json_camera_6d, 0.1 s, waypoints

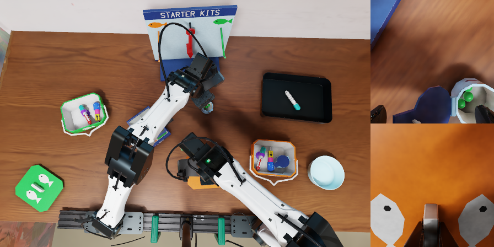R 77 155 767, 3 26 97, -7 -96 26, 9. L 66 -115 850, 32 -1 95, 57 80 -18, 65. Camera 874, 0 -25 -97
{"right": {"position": [0.077, 0.155, 0.767], "rotation": [-0.997, 0.072, 0.008, -0.067, -0.963, 0.261], "gripper": 0.009}, "left": {"position": [0.066, -0.115, 0.850], "rotation": [0.759, -0.596, -0.264, 0.568, 0.803, -0.178], "gripper": 0.065}}

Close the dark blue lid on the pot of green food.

{"right": {"position": [0.093, 0.150, 0.760], "rotation": [-0.997, 0.077, -0.010, -0.077, -0.966, 0.248], "gripper": 0.000}, "left": {"position": [0.065, -0.111, 0.857], "rotation": [0.763, -0.590, -0.264, 0.555, 0.807, -0.200], "gripper": 0.066}}
